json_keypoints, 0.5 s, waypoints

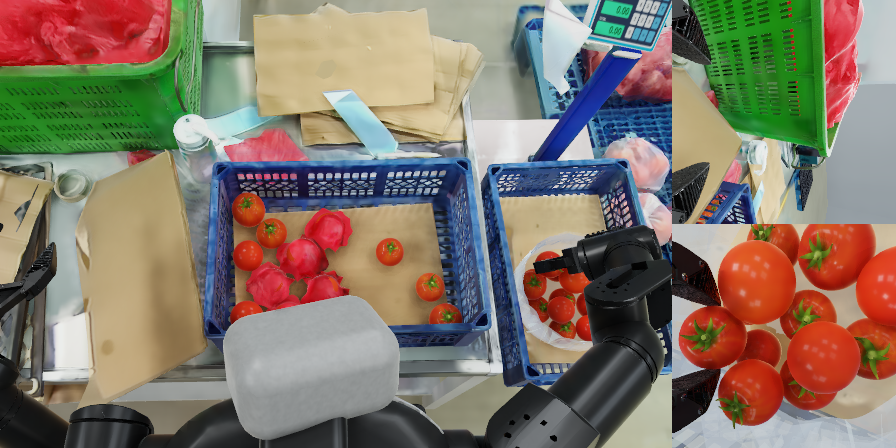R 442 -534 102, 22 21 -95, -28 95 14, 61. L 377 455 509, 90 -34 -26, -35 -94 1, 92. Camera 12 -26 1397, 38 -1 -92, -2 -100 1
{"right": {"points": [415.0, -558.8, 216.8, 453.0, -572.5, 96.7, 430.0, -495.2, 108.2]}, "left": {"points": [268.1, 496.0, 540.0, 356.7, 402.1, 509.9, 396.4, 507.2, 508.8]}}

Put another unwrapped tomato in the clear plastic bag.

{"right": {"points": [416.2, -559.5, 218.7, 454.2, -571.8, 99.0, 432.3, -497.5, 109.9]}}
